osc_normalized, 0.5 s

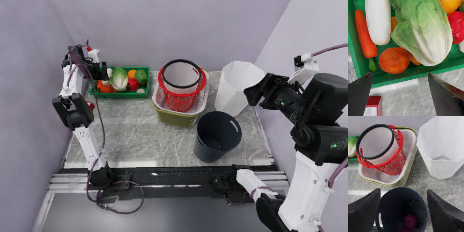R 210 -280 467, 94 14 -31, 7 -97 -24, 73. L 561 416 164, 65 -17 -74, -19 -98 6, 87. Camera -124 6 864, 51 -2 -86, -1 -100 2

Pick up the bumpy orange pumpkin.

[0.000, 0.000, 0.000, 0.000, 0.000, 0.000, -0.65, 0.031, 0.055, -0.018, 0.009, 0.014, 0.028, -0.95]
